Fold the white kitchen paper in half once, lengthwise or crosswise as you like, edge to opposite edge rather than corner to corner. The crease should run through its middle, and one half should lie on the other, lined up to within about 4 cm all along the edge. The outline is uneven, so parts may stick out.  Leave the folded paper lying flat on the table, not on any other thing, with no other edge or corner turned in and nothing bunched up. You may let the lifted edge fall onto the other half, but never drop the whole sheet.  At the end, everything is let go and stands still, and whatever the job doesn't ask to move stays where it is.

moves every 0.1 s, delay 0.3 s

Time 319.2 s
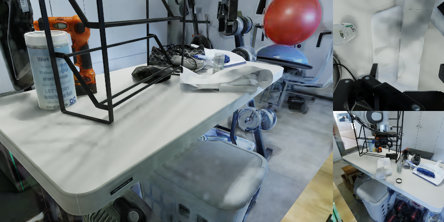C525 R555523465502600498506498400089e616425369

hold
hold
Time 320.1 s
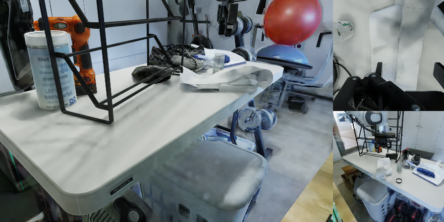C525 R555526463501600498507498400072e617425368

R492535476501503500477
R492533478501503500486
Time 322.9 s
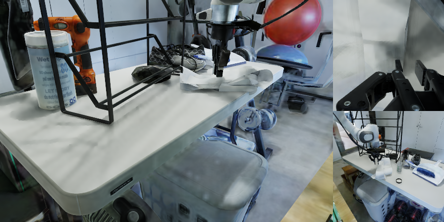C525 R548554446501600500506500400026e612426368

R500499498
R500499498
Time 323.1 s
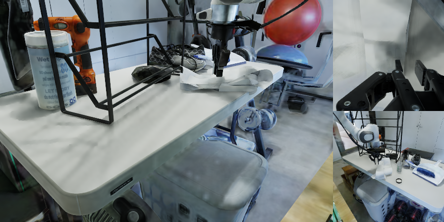C525 R549554446501600500506500400026e612426368

hold
hold
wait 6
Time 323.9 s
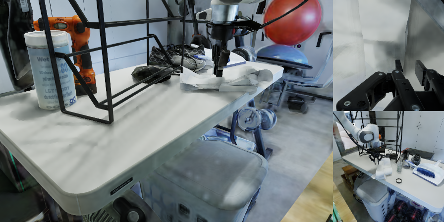C525 R548554446501600500506500400026e612426368

R501503500
R501506500
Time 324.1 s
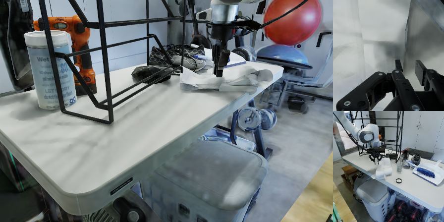C525 R548554446501600500506500400026e612426368

R501508500
R501510500
R501512500
R500512501
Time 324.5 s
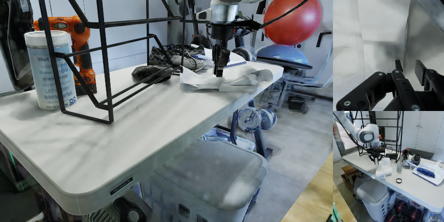C525 R548554446501600500505500400026e612426368

R500513501
R499514502
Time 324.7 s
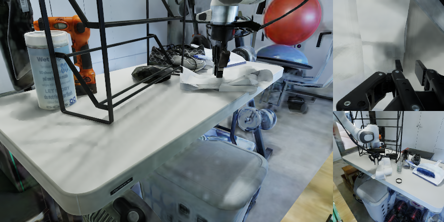C525 R549555445501600499505499400026e612427368

R498513503
R498514504
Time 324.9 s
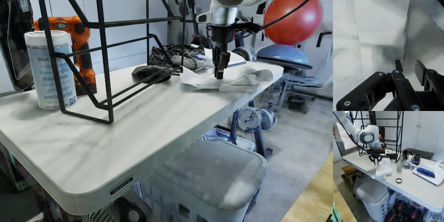C525 R549556445502600498505498400026e611427369

R498514504502499502500
R499514504502499502500
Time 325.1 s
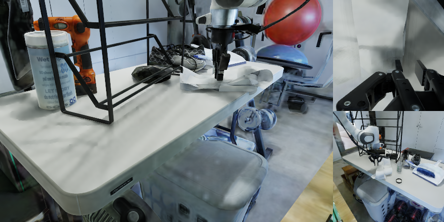C525 R549558445502600498505498400026e610427369

R499514504503499502500
R499514504503499502500
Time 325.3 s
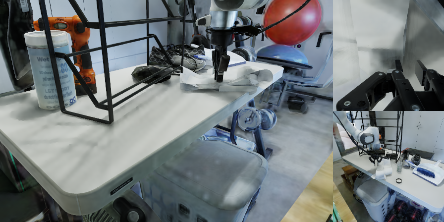C525 R549559445502600498505498400026e610428370

R499514503502499502500
R500515502
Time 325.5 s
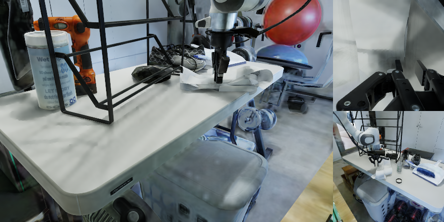C525 R549560445502600498506498400026e609428370

R501517502
R501518502
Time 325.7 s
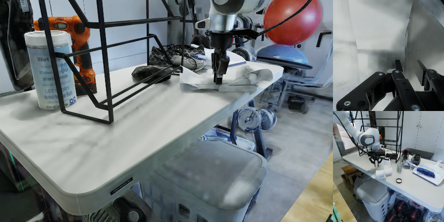C525 R549561445502600498506498400026e609428370

R501520502
R500500500500500500500
